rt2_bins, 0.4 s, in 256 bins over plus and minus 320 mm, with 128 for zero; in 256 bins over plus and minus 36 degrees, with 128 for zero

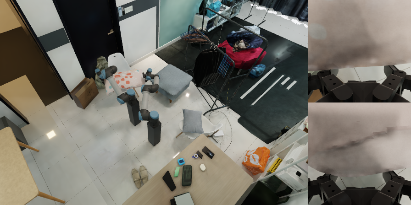R 494 558 486, -14 33 -93, 47 85 23, 82. L -80 959 505, 14 -6 -99, -42 -91 0, 85. Camera -817 -1176 2728, 39 45 -80, 75 -66 0

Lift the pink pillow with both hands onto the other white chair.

0 128 128 127 128 128 128 8 128 127 126 127 127 128 1
